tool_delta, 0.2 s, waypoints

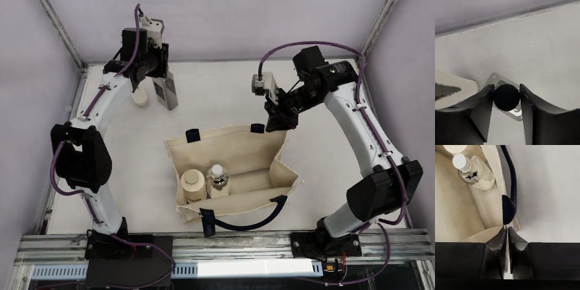R 120 698 451, -70 71 4, 17 11 98, 4. L -202 721 705, 20 54 81, 97 1 -25, 35. Camera 946, -2 87 49, 100 3 0

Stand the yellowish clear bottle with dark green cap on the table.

R500500500500500500496 L490492520504504496465
